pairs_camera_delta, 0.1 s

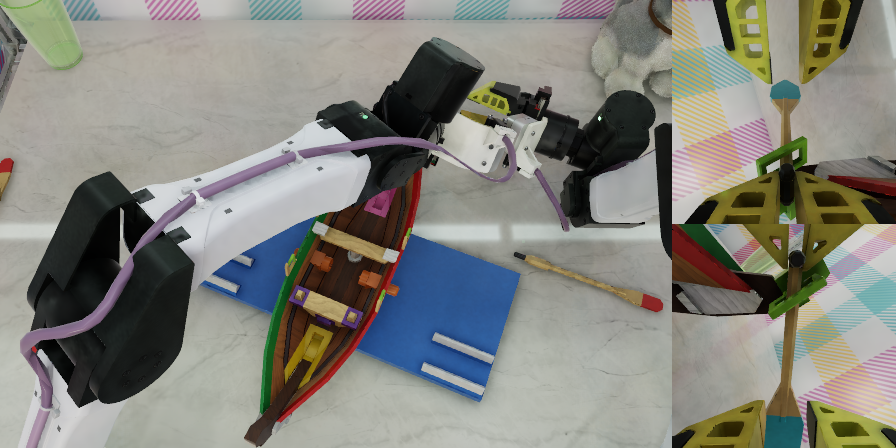R 182 -157 773, -91 -37 17, 24 -82 -53, 20. L 118 -145 715, 31 -38 87, -27 84 47, 7. Camera 714, -2 -46 -89

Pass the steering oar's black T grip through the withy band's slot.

R: grip=+1 | L: position x=-11 y=+14 z=+6 rotation rx=-12.8 ry=-6.3 rz=+3.2 grip=-7
